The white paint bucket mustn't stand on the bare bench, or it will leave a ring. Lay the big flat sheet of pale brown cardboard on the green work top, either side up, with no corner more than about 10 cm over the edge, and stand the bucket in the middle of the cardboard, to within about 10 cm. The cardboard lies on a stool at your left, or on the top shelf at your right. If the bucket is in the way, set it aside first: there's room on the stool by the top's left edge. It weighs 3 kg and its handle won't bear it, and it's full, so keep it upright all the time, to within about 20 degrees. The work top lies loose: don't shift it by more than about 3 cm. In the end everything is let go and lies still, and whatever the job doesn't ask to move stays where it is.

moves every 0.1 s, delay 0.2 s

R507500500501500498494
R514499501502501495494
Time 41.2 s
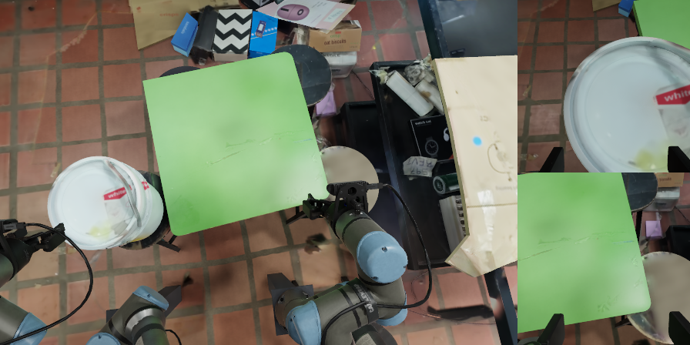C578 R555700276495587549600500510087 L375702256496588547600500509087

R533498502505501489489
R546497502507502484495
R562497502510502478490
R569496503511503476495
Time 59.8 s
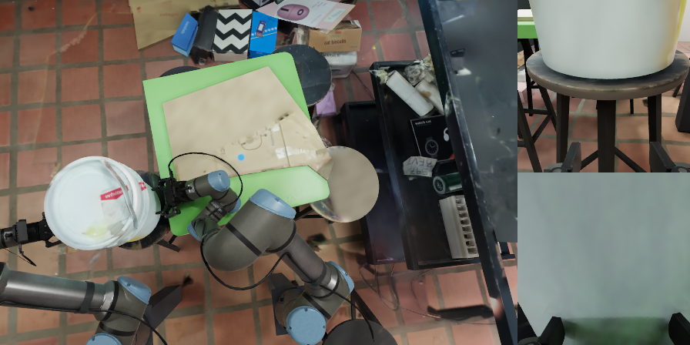C578 R410796281412543481479500598087 L330821262592533522524500403062

R486499497
R486499497
R485499496
R486500496
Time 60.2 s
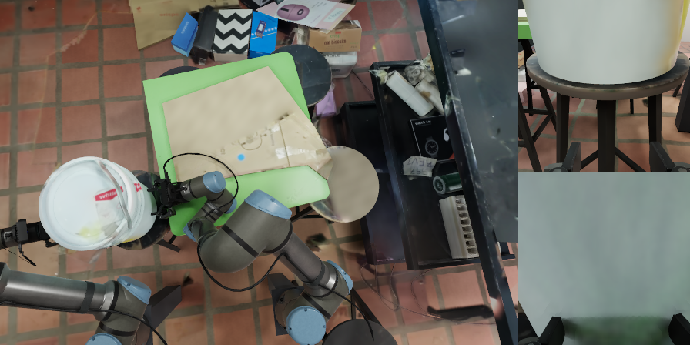C578 R407796280412543481479500598087 L330821262592533522524500403062

R486499496
R485499497
R486499497
R486499496
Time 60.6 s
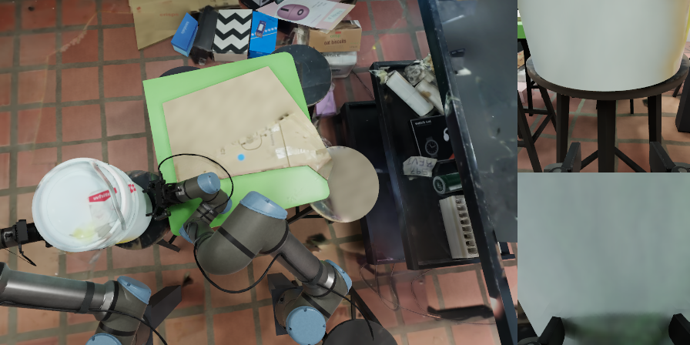C578 R401796279412543481479500598087 L330821262592533522524500403062

R486499496
R487499496
R488500497
R487500496
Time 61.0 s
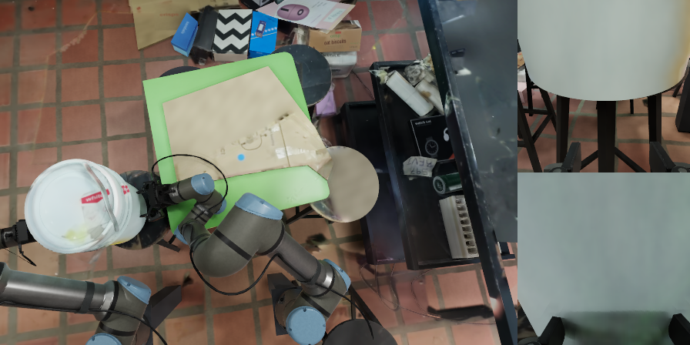C578 R397795278412543481479500598087 L330821262592533522524500403062

R485500496
R486500496
R491497497
R496495498
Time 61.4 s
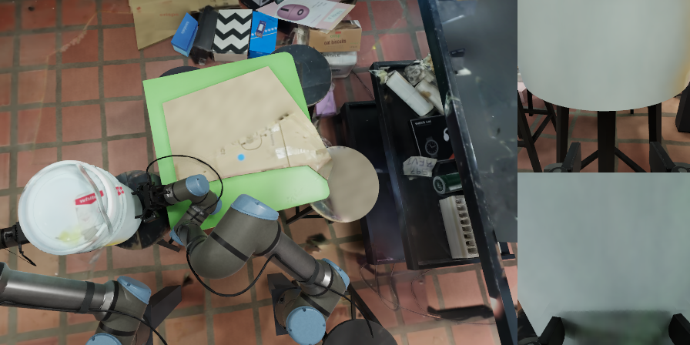C578 R392795277411543481479500598087 L330821262592533522524500403062

R503490500
R507487501
R510485502
R510488503
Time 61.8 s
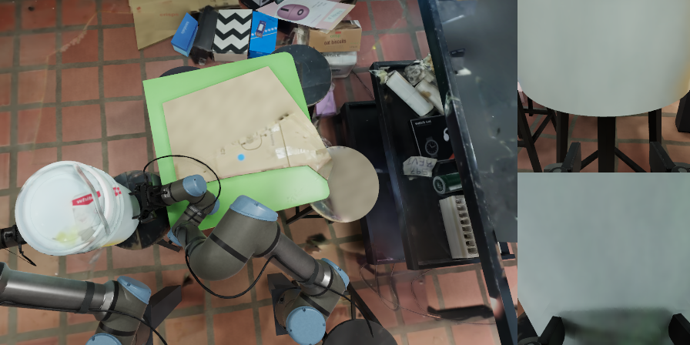C578 R392793276412543481479500598087 L330821262592533522524500403062

R508487502
R507486502
R507484502
R507484503
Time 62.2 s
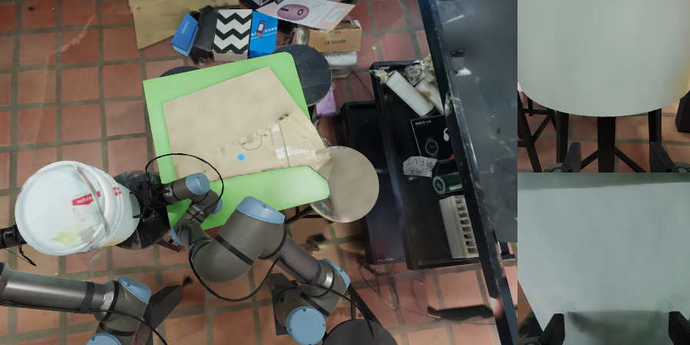C578 R395788277412543481479500598087 L330821262592533522524500403062

R507485502
R505489502
R504489501
R503487502
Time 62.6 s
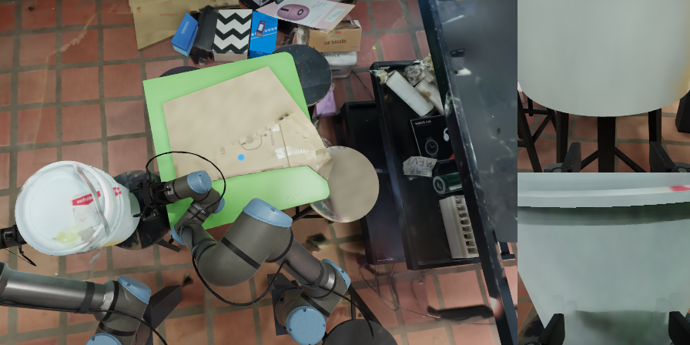C578 R397783278412543481479500598087 L330821262592533522524500403062

R503483501
R502483502500499500500
R502483501
R502483502
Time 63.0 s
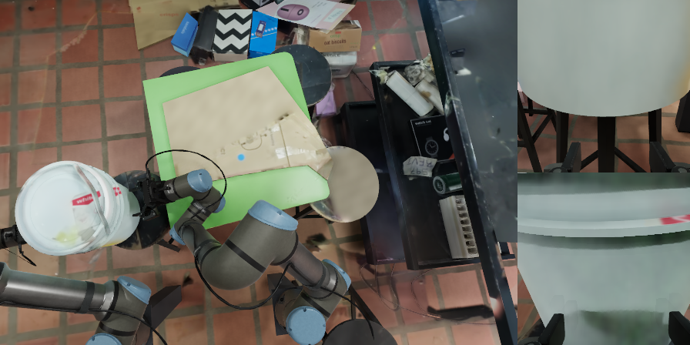C578 R398778278412543481479500598087 L330821262592533522524500403062

R502487501
R502488501
R502487501
R502483502
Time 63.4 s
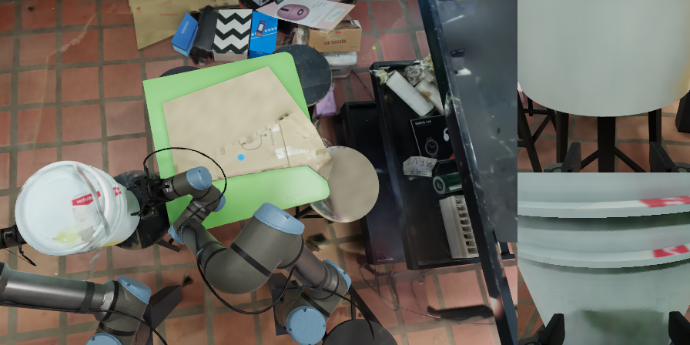C578 R398773278412543480478500598087 L330821262592533522524500403062

R502483502500499500500
R501483501
R501482501
R501486501
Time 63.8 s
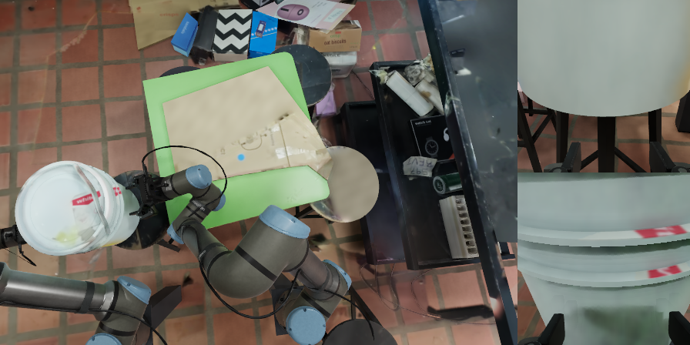C578 R398768278412543480477500597087 L330821262592533522524500403062

R501485502
R501485502
R501482502
R501482502500499500500
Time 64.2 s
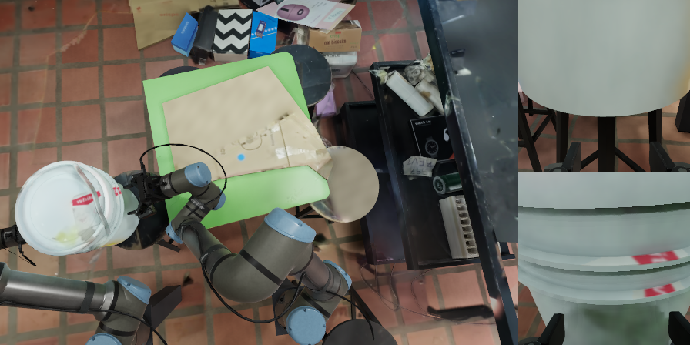C578 R399763278412543479477500597087 L330821262592533522524500403062

R501483502
R501484502
R501486501
R501490501
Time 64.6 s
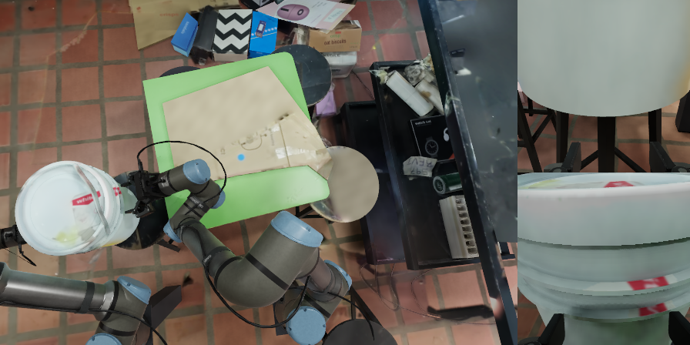C578 R399757279412543478476500597087 L330821262592533522524500403062

R501495501
R501498501
R501498501
hold
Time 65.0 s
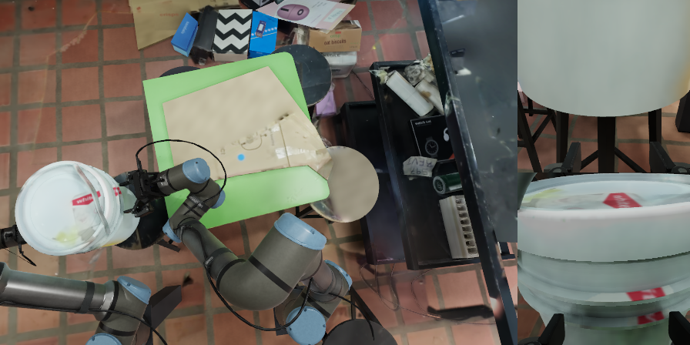C578 R399754279412543479476500597087 L330821262592533522524500403062

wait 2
R499501500 L503501501501500499500
R498502500 L505502502501500498500
R496504500 L512504506501500496500
R495507500 L517506508501500494500
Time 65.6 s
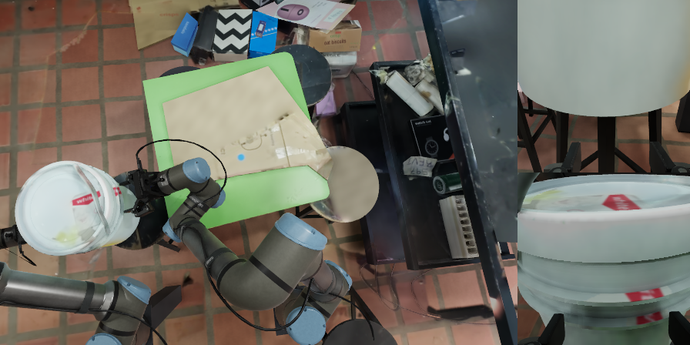C578 R399754279412543479476500597087 L331821262592532523524500403062

R493509499 L521506509502500494500
R492510499 L523505509502500494500
R492509499 L521503507501500496500
R493508500 L519502506
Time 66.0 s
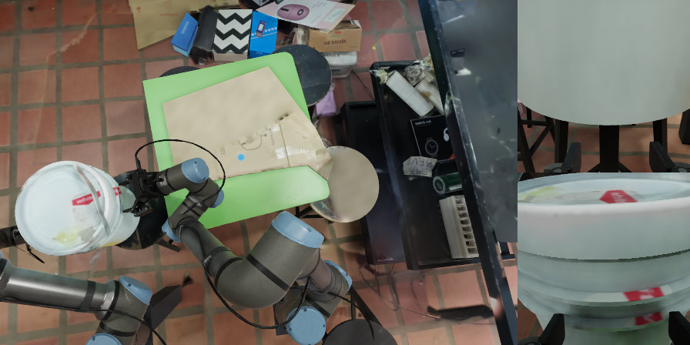C578 R397756279412543479476500597087 L337823264594526523524500403062

R495506500 L512501503
R496505499 L508499503
R498498499 L502495501
R498492499 L501491501
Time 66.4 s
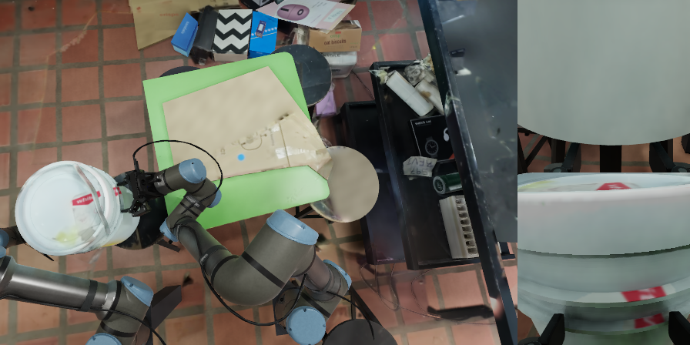C578 R395758280412543479476500597087 L343824266595523523524500403062

R499489499 L500489500
R499489499 L500489500
R500492499 L500492500
R499494499 L499494500
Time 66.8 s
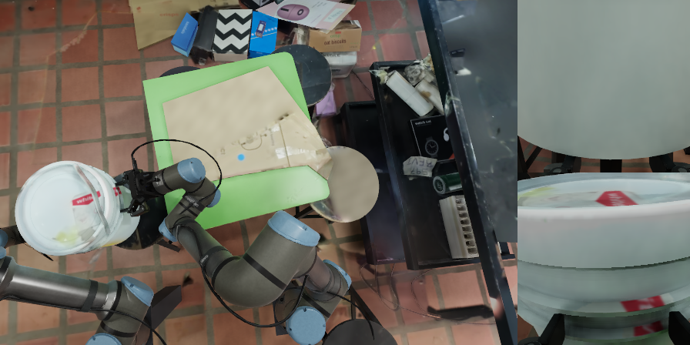C578 R395755279412543479476500597087 L344822266595523523524500403062

R499496499 L499496500
R499496500 L499495500
R500496500 L500494500
R500495499 L500493500
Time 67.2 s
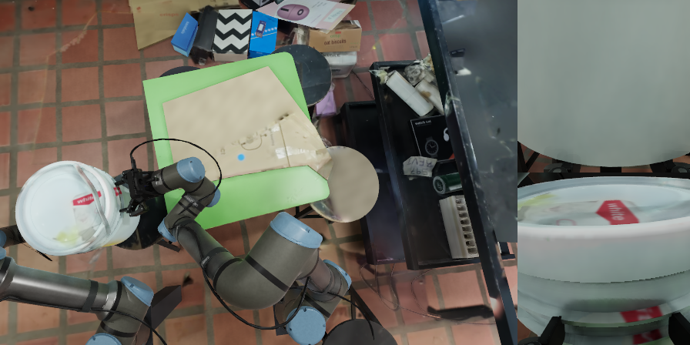C578 R395753279412543479476500597087 L344820266595523523524500403062

R500494499 L500492500
R499494499 L500492500
R499494500 L500491500
R499492500 L500491500
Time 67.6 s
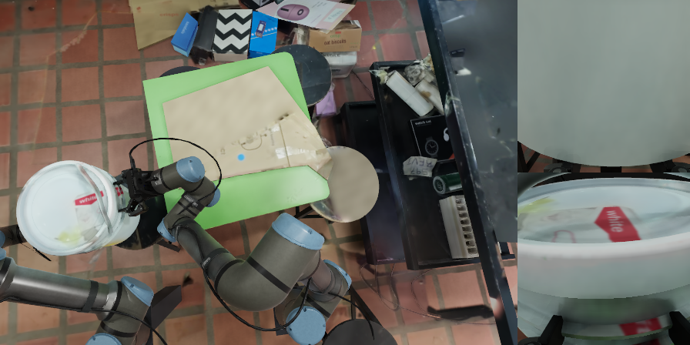C578 R395751279412543479476500597087 L343819267594523523524500403062

R499492500 L501490500
R499492499 L501490500
R499492499 L501490500
R500492499 L501489500
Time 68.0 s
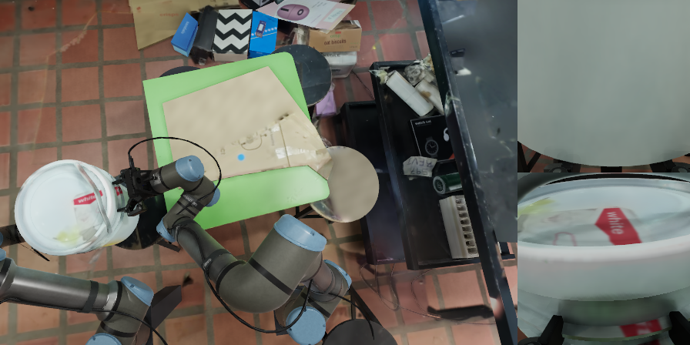C578 R395749279412543479476500597087 L343816267594524523524500403062

R499491500 L501488500
R499490500 L501488500
R499489500 L501487500
R500489500 L502487500
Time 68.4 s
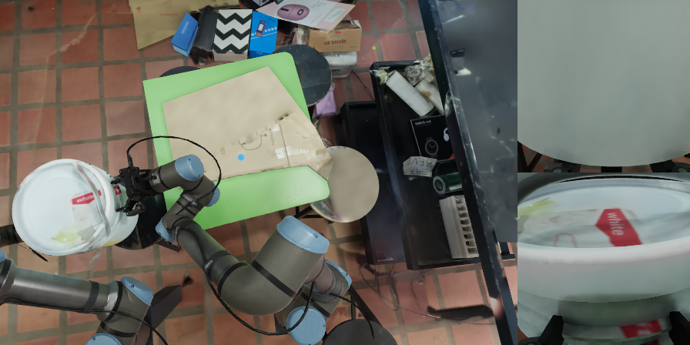C578 R395746279412543479476500597087 L343814267594523523524500403062

R501489500 L503487501
R502489501 L504487502
R504489502 L505487504
R505490503 L507487504
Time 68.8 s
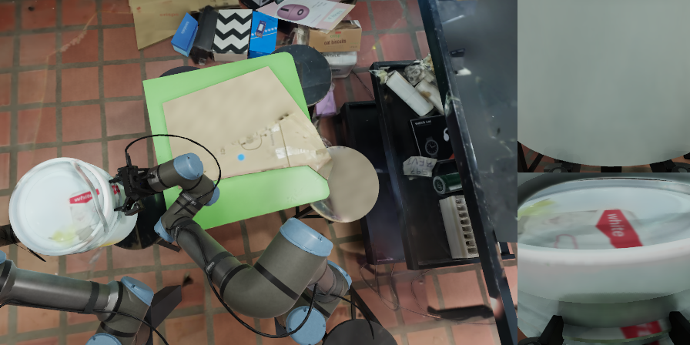C578 R395742280412543479476500597087 L344811267594523523524500403062

R506490503 L508488504
R506490503 L508488504500501499500
R506490503 L507487505
R506490503500501501500 L507487505
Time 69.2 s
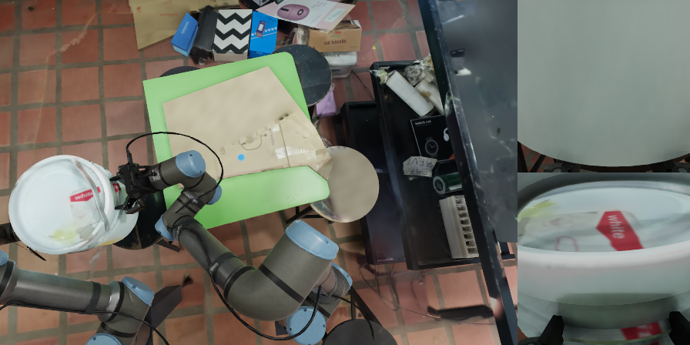C578 R397739281412543479476500597087 L345808268594523523524500403062

R505489503 L507488505
R505489503 L508489504
R504492502 L507490504
R504493502 L505491503
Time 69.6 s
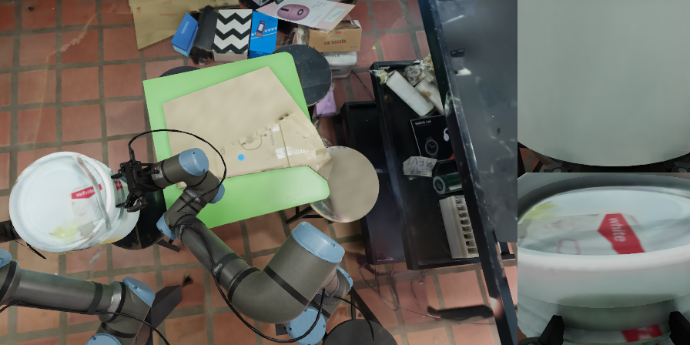C578 R400736282412542479477500597087 L348804270595523522523500403062

R502495501 L504493502
R501496500 L503495501
R500498499 L502496501
L501496501
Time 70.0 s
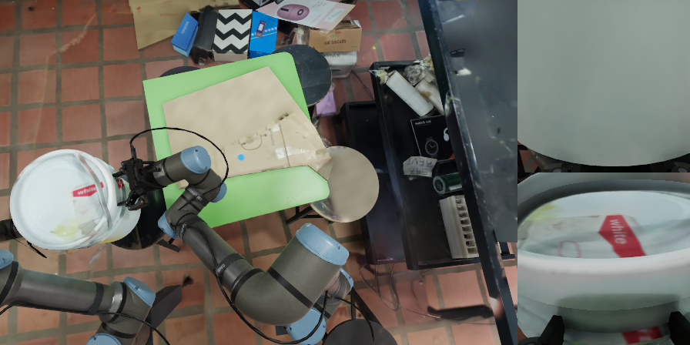C578 R401734283412542479477500597087 L349803270595523522523500403062

L501496501
L501496501
L501497500
L501497500
L501497500
L501497500
L501497500
L501497500
L501497500
L501497500
L501497500
R500499500 L501496500
L502496501
R502497501 L504495502
R503495501500501500500 L505494503500501500500
R507494503 L508492505
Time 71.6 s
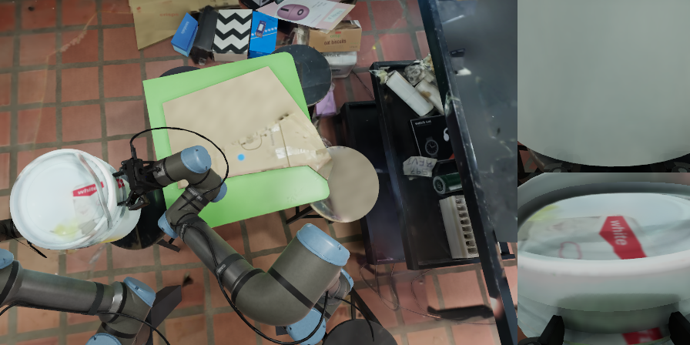C578 R401733283412542479477500597087 L349803271595523522523500403062

R509494504 L510491507500502500500
R512494506500501500500 L513490509
R512493506 L514490510
R513493506500502500500 L514489510500501499500
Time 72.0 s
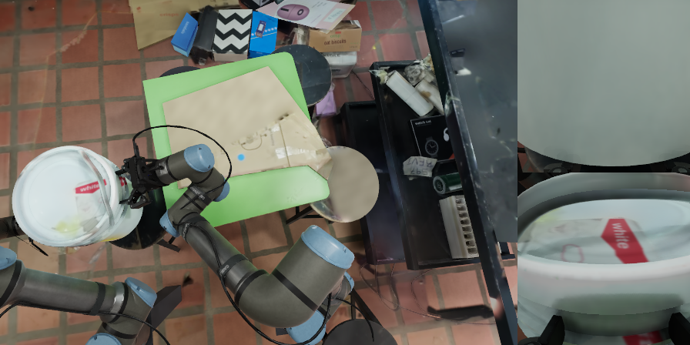C578 R404731284412542480478500598087 L352801273595523521521500402062

R513494506 L514490510
R513494506 L514490510500502500500
R513494506500501500500 L513490510
R513494505 L514490510500502500500
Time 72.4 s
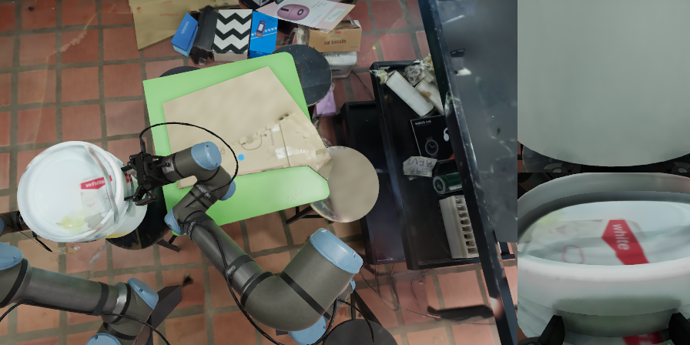C578 R409729287411542482480500598087 L357799276596522519520500402062

R513494506500502500500 L514490510
R514495507 L515491510500502499500
R515495507500502500500 L515492511
R516497508 L517494512
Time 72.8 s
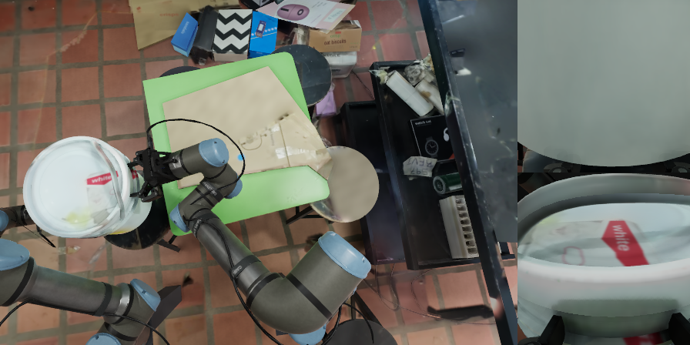C578 R414726290411542484482500598087 L362796280596523517518500402062

R516498508500502500500 L518495512500501500500
R516500509 L518496512
R517500508 L518496512500502500500
R517500508500501500500 L518496513
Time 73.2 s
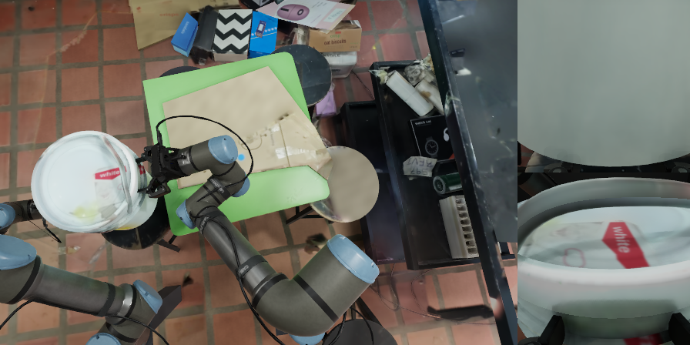C578 R420725292410542486484500599087 L367796284596522516516500401062

R517500508 L518496512500502500500
R516500508499502500500 L517497512
R516500509 L518497512500502500500
R516500508 L518497513
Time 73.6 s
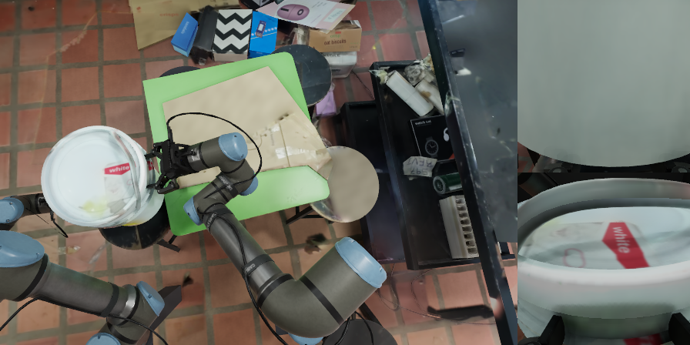C578 R426725296410542487486500599087 L373796288596522514514499401062

R517500509500501500500 L518497513
R516500508 L518497512500501500500
R517500509500502500500 L518497512
R516500508 L518497512501502500500
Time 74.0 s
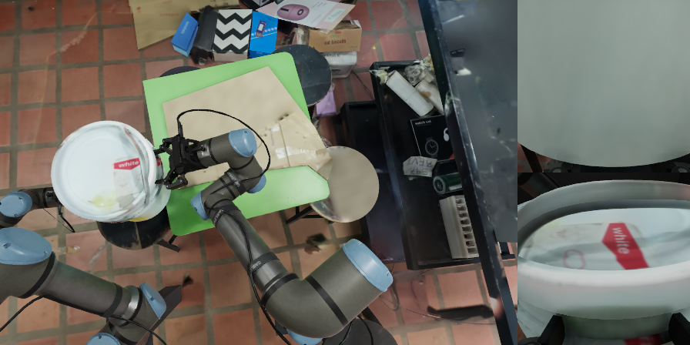C578 R432724299410542488487500599087 L379796292597522512513499401062

R517500509 L518497513
R516500508500501500500 L518497513
R516500509 L518498512500501500500
R516499508500502500500 L518497512
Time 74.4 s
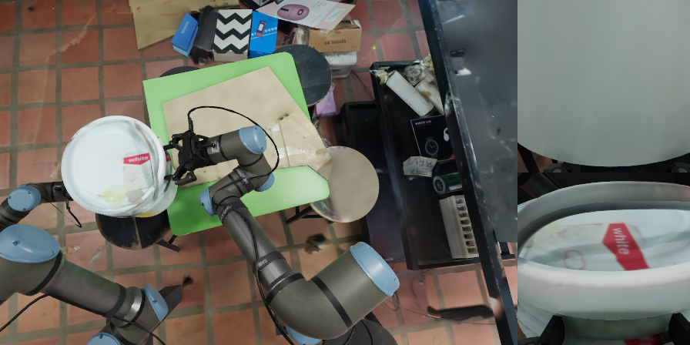C578 R439724303410542490489500599087 L386796297597522511511500401062

R517500509 L517497513500502500500
R516499508 L518497513
R516500509500501500500 L518497513500502500500
R516499508 L518497512
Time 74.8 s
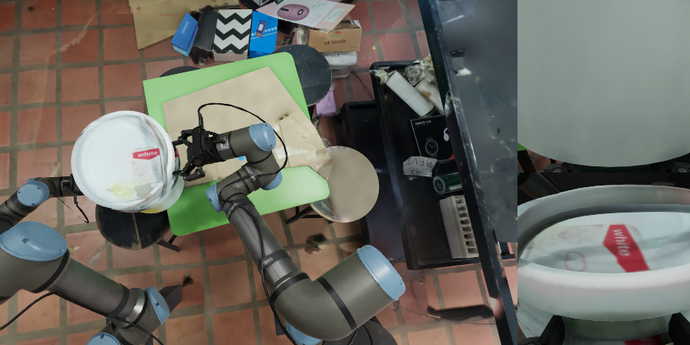C578 R445724306410542492491500600087 L391796301597523509509500400062

R516499509500502500500 L518497513
R516499508 L517497512500501500500
R515498509 L517497512
R512498507 L513497510
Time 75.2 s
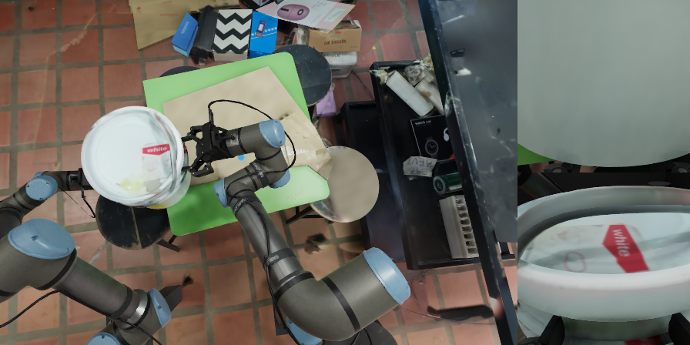C578 R451724309410542493493501600087 L398796305597523507508500400062

R509497505501501500500 L511497508500501500500
R505498502 L506498505
R503498501 L504498503
L502498501
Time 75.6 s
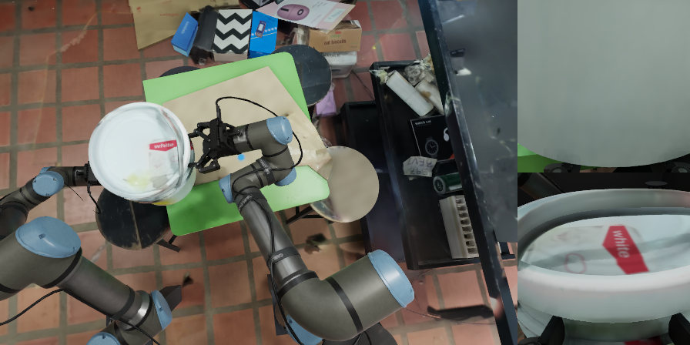C578 R456723312410543495494500600087 L402795308597523506506500400062

L501498501
L501498501
L501498501
L501498501
L501498501
L501498501
L501498501
L501498501
L501498501
L501498501
L501498501
L501498501
L501498502
R500500500 L502498502
R503499502 L505498504
R506499504 L508498506
R510499506500501500500 L512498509500501500500
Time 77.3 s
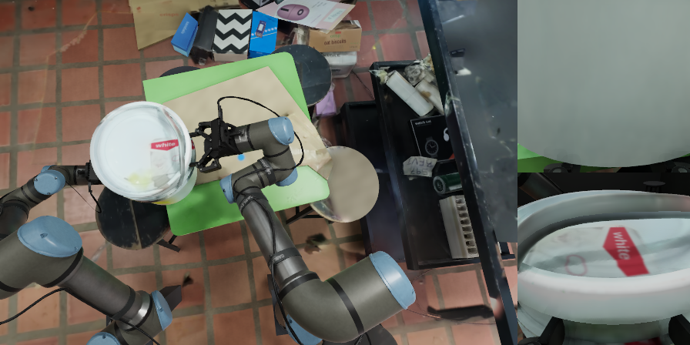C578 R456723312410543495494500600087 L403795309597523506506500400062

R513499507 L514498511
R515500508 L517498512501502500500
R516499509500501500500 L518497513
R517499510 L518497514
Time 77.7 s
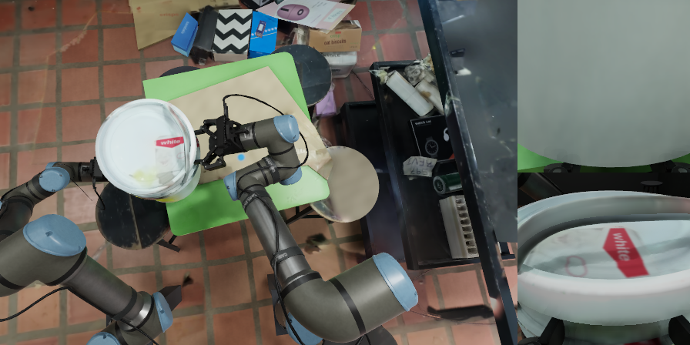C578 R461723315410543496495500600087 L408796312597523504505499400062

R517499510499502500500 L519497514500501499500
R517499510 L519498514
R517500510500502500500 L520498514500502500500
R518500511 L520498515
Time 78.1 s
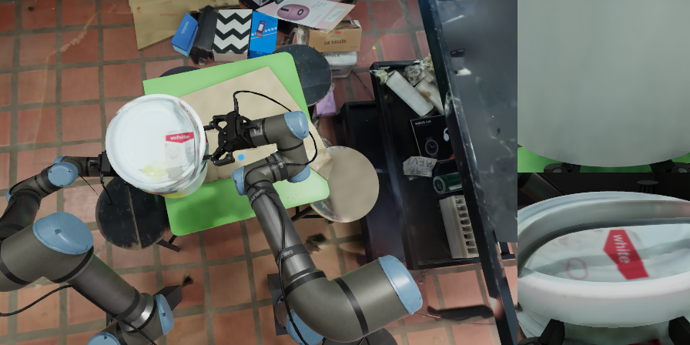C578 R467722318410543497497500600087 L413795316597522503503500400062

R519500511500502500500 L521497516500502500500
R520499511 L522497516
R520500511500502501500 L522496516500502500500
R520500512 L522497516
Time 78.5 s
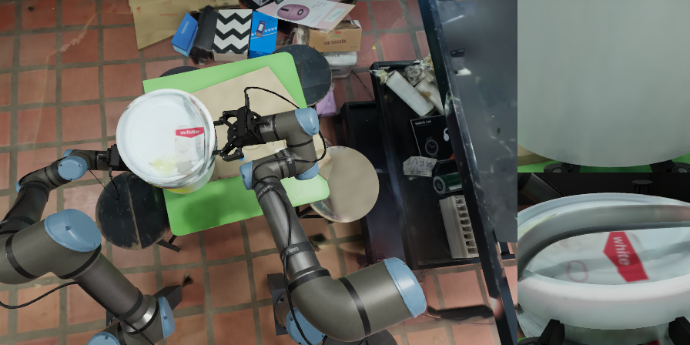C578 R474722322410543499499500600087 L420796321597523501501499400062

R520500512500502500500 L522497517501502500500
R520500512 L522497516
R520500511 L522497517501502500500
R520500512500501500500 L522497516
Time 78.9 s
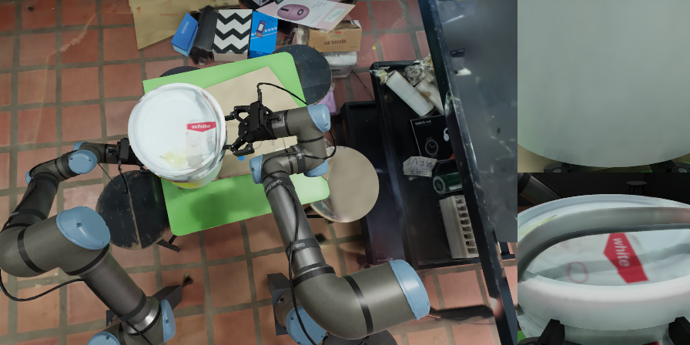C578 R483722326410543502502500600087 L429796327597523498498500400062

R520500512500502500500 L523497517500502500500
R520500512 L522497516
R520500512500502500500 L522496517501502500500
R520500512 L522496517
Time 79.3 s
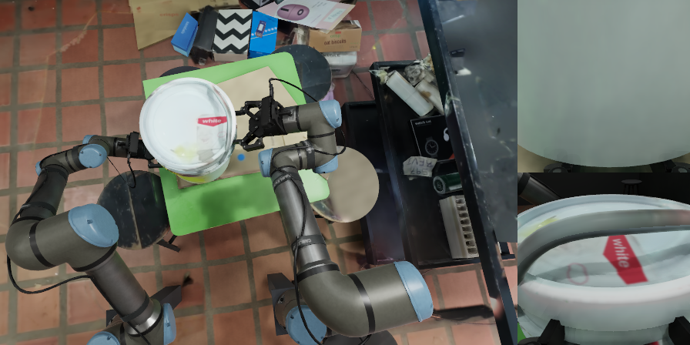C578 R491721331410543504504500600087 L437796332597523496496499400062

R520500512500502501500 L523496518501502500500
R520500512 L523496517
R519500512499502500500 L523496517
R519500512 L523496516501501499500
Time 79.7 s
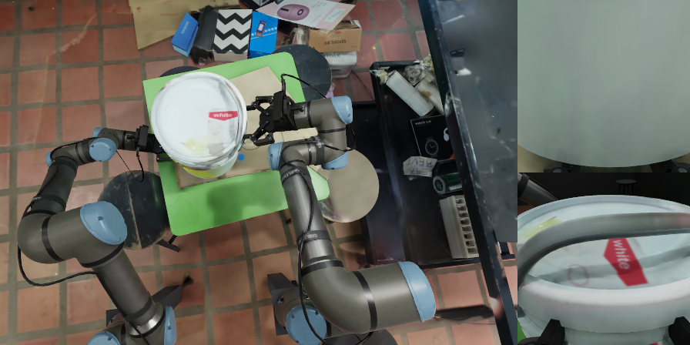C578 R499721335410542506506500600087 L445796338597523494494499400062

R520500512500502500500 L523496517501502499500
R520501512 L523496517
R520500512500502501500 L523496517500502500500
R520500512 L523496517
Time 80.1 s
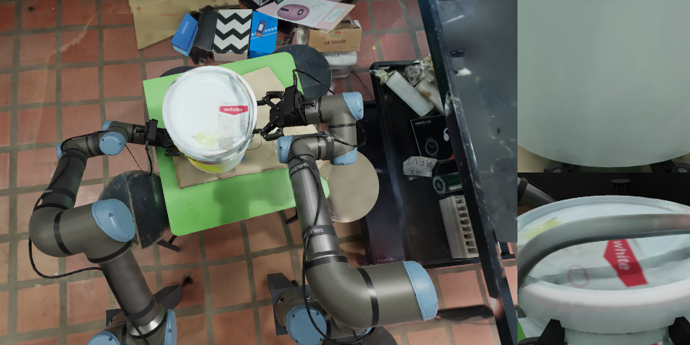C578 R505721339410543507508500600087 L452796342597522492492499400062

R520500512500502500500 L523496517501502500500
R519500512 L523496517
R519500512500502500500 L523496517501502500500
R520500512 L523495517
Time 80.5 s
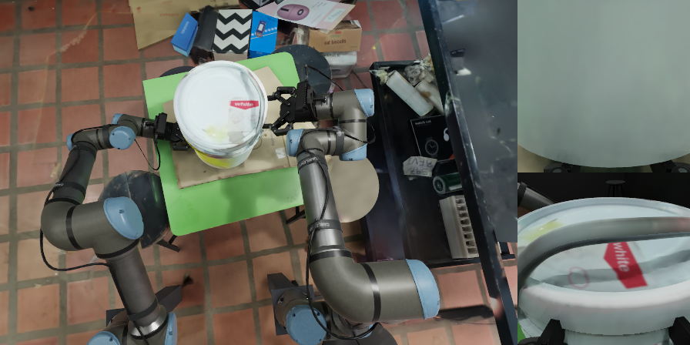C578 R513721343410542509510500599087 L460796348597523490490499401062

R520500512 L523495517
R519499512500501500500 L522495516501501499500
R518499511 L522495516
R514499509500502500500 L518495513501502499500
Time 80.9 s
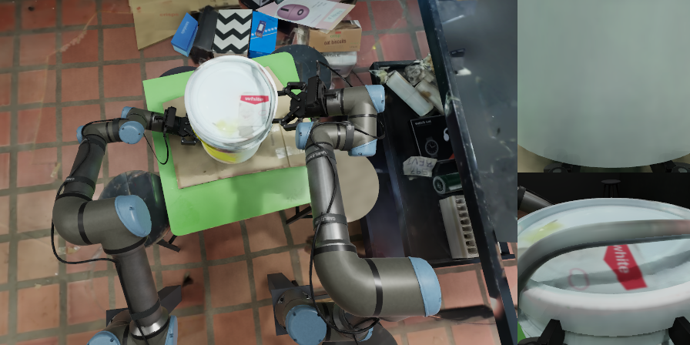C578 R522720348410542511512500599087 L468796354597523488488499401062

R512499507 L515495511
R506500504 L509495507
R503500503 L506495505
L503494503
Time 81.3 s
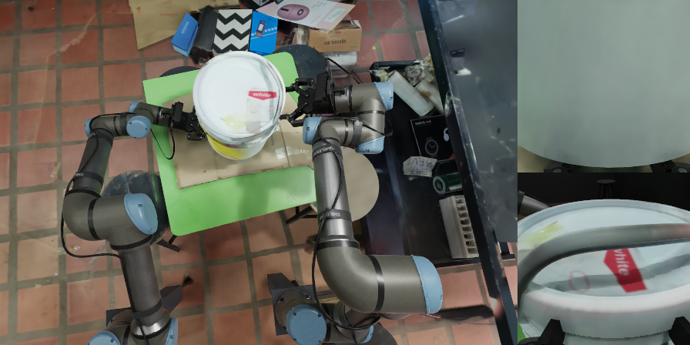C578 R526720350410543513514500599087 L473796357596522486486499401062

L502494503
L502495502
L502494502
L502494502
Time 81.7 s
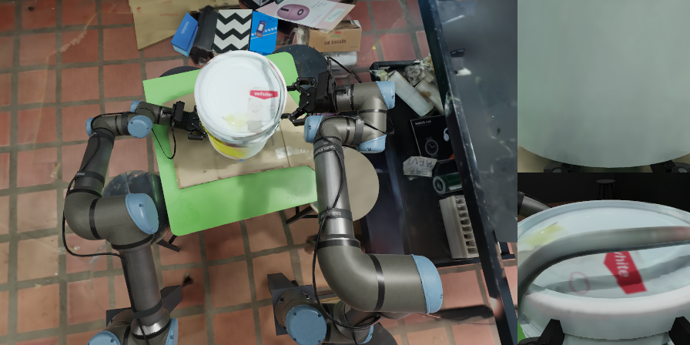C578 R527720351410543513514500599087 L474796358596522486486499401062

L502494502
L502494502
L502494502
L502494502
L502494502
L502494502
L502494502
L502494502
R500502500 L502495502
R501503500 L502495502501500501500
R503506499 L502496502
R505509499 L501497501501500502500
R508512499 L501495502502500502500
R509513499 L501496502502500503500
R509514498 L502495502502500503500
